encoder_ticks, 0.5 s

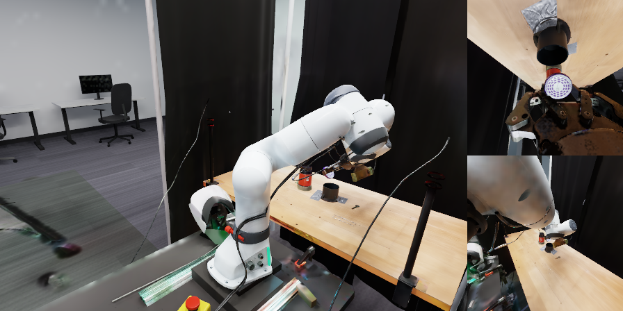R joints -50 54 56 -105 9 139 -100, 657 138 142, 5 75 -66, -100 9 2, 66. Camera -542 -565 696, 60 73 -34, 77 -63 0
1482,2663,2689,856,2150,3628,914,66

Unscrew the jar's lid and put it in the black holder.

1397,2888,2737,929,2206,3572,750,26
